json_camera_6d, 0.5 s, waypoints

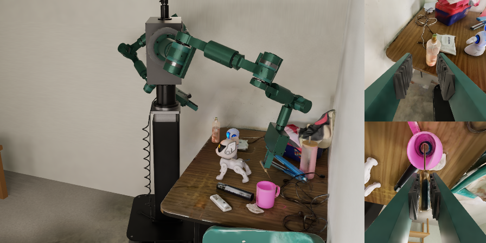R 362 181 1650, -25 91 32, 4 34 -94, 13. L 79 -85 2339, 82 54 20, 1 34 -94, 30. Base. Camera 936, 0 -94 -34
{"right": {"position": [0.362, 0.181, 1.650], "rotation": [0.968, 0.222, 0.119, 0.038, 0.341, -0.939], "gripper": 0.013}, "left": {"position": [0.079, -0.085, 2.339], "rotation": [0.573, -0.771, -0.277, 0.007, 0.343, -0.939], "gripper": 0.030}, "base": [0.000, 0.000, 0.000]}

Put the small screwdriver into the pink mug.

{"right": {"position": [0.361, 0.225, 1.667], "rotation": [0.967, 0.229, 0.116, 0.031, 0.344, -0.938], "gripper": 0.000}, "left": {"position": [0.079, -0.085, 2.339], "rotation": [0.573, -0.771, -0.278, 0.006, 0.343, -0.939], "gripper": 0.030}, "base": [0.000, 0.000, -0.001]}
